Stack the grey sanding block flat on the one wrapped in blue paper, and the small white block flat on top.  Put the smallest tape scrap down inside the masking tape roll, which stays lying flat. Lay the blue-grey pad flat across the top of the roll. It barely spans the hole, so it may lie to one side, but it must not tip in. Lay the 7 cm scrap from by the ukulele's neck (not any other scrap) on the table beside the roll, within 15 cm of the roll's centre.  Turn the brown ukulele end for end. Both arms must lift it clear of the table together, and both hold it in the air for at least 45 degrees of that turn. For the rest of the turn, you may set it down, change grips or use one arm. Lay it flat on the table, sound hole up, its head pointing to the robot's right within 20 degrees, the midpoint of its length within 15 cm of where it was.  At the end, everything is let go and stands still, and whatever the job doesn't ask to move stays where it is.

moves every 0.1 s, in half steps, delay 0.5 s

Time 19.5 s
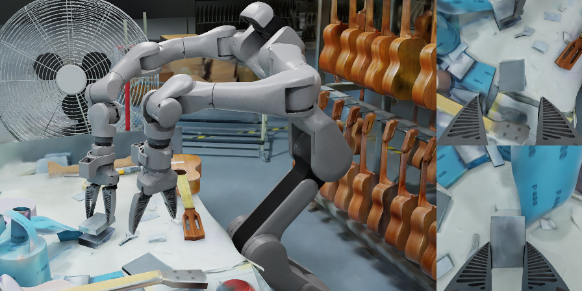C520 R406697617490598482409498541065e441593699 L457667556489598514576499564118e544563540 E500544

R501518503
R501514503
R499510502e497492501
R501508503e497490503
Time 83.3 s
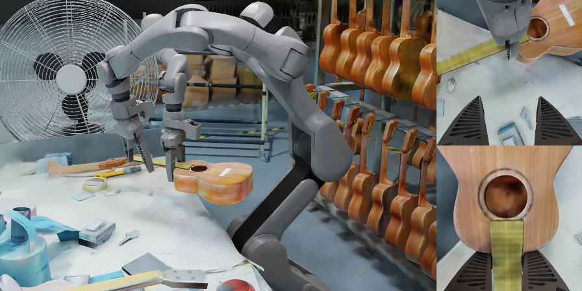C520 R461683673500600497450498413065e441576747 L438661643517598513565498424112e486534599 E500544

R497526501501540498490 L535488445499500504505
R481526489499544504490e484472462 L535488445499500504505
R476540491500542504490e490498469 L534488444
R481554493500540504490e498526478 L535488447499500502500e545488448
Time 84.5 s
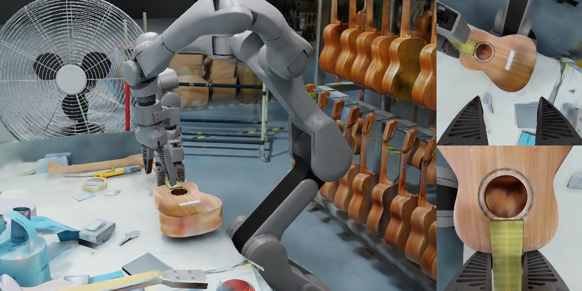C520 R458699670498600498407498462065e439590735 L457656607512599508566498425115e508521575 E500544

R499504502e492464488 L512498485502500501505
Re489456485 L513496488
R500500500 L500500500 B500500500
R500500500500500500490 L500500500
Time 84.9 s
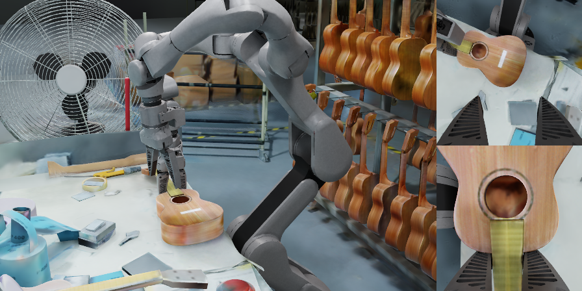C520 R459706671499600499407499463065e438588734 L461655601510599507566498425115e513519571 E500544

R503504503 L504502500
R502502505 L506502500
L504502501
Re504518508 L504502501
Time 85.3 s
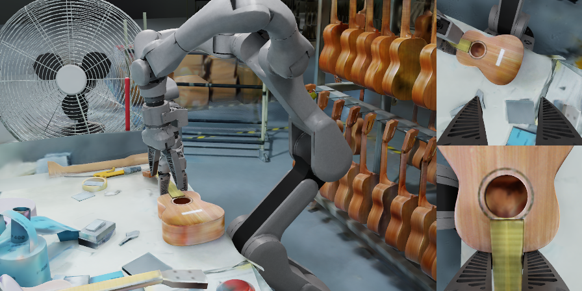C520 R460707671500600499407500463065e438586733 L462654598509599507566499425118e516519569 E500544

Re504518506
R500504504
hold
hold
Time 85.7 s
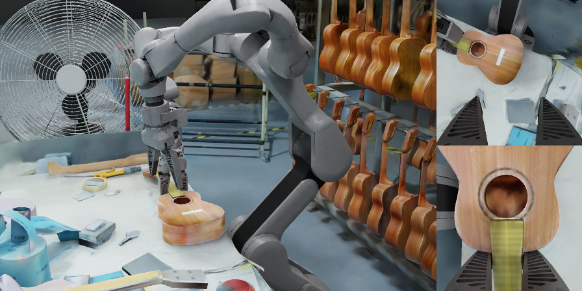C520 R460707671500600499407500463065e437584732 L462655598510599508566499425118e516519569 E500544

R499502502500500500521
R499502502500500500521
R499500502500500500519
hold
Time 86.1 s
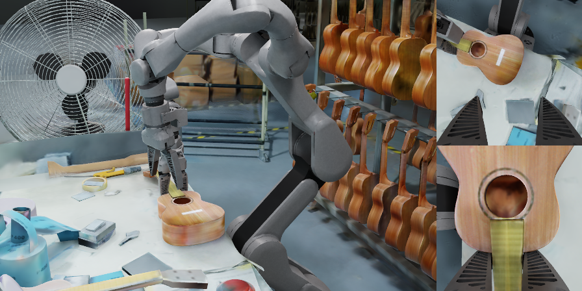C520 R461707671500600499407500463065e438586733 L462655598510599508566499425118e516519569 E500544

hold
hold
hold
R495464507500498500506
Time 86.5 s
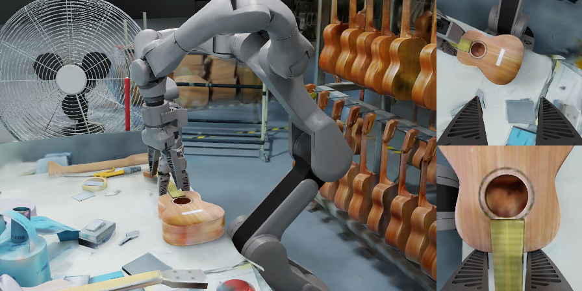C520 R461707671501600499407500463084e438586733 L462655598510599508566499425118e516519569 E500544

R493428514500500500506
R486408514499500502508
R489408517501500503506e499412519
R487408517502502501508e504404518
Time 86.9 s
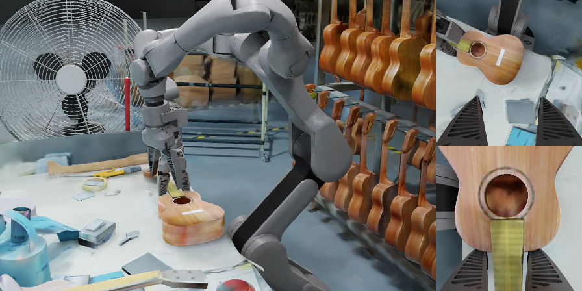C520 R461707671501600499407500463084e438585734 L463655598510599508566499425118e516519569 E500544

R484404509497502501506
R490442505
R495480502
R501496503
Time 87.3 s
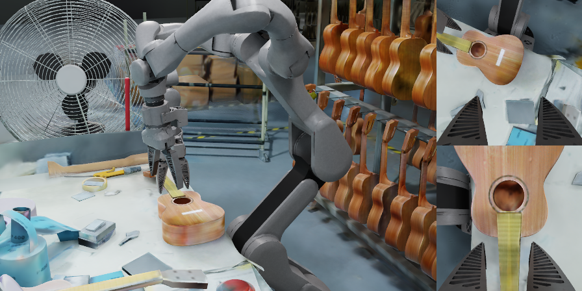C520 R460692675501600500407501462093e438576738 L463655598510599508566499425118e516519569 E500544

R503498503
hold
Re498492493
Re498492493
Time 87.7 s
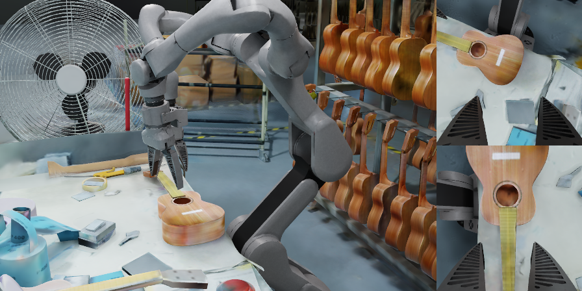C520 R458680676500600498407499463098e439565741 L463655598510599508566499425118e516519569 E500544

R501500496
hold
hold
hold
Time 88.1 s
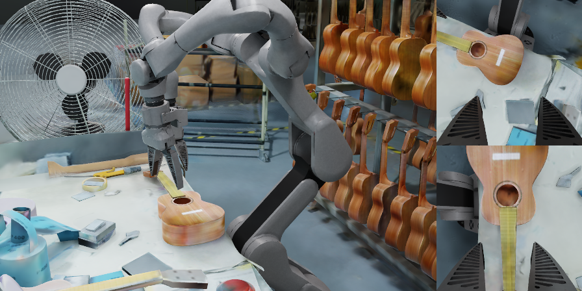C520 R458680677500600499407500463098e439564741 L463655598510599508566499425118e516519569 E500544

hold
hold
hold
hold
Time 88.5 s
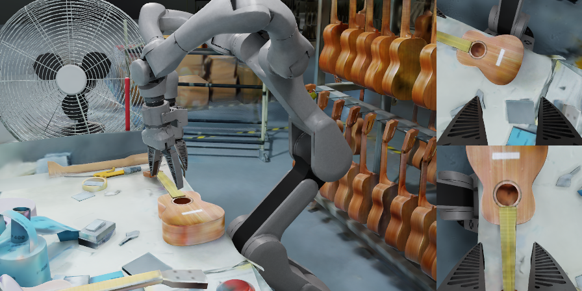C520 R458679676500600498407500463098e439564741 L463655598510599508566499425118e516519569 E500544

hold
hold
hold
hold
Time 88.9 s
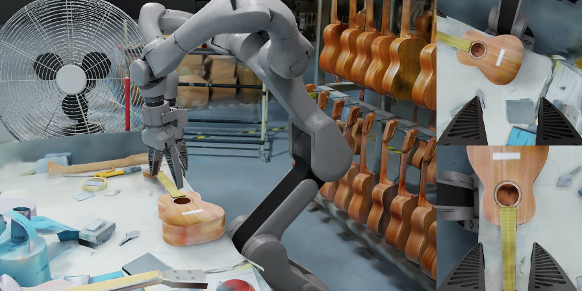C520 R458680676500600498407500463098e439564741 L463655598510599508566499425118e516519569 E500544

hold
hold
hold
hold
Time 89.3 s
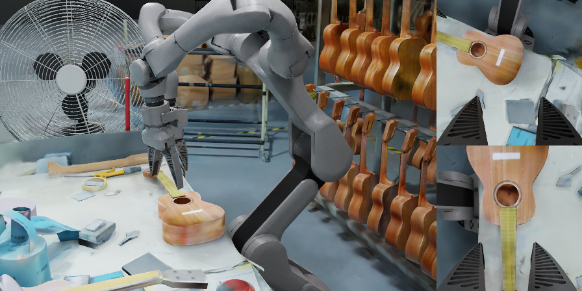C520 R458680676500600498407500463098e439563741 L463655598510599508566499425118e516519569 E500544

hold
hold
hold
hold
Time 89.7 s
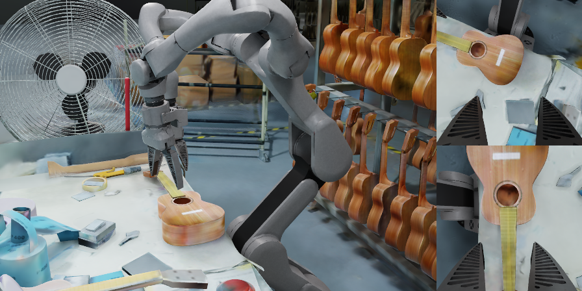C520 R458680676500600498407500463098e439563741 L463655598510599508566499425118e516519569 E500544

done
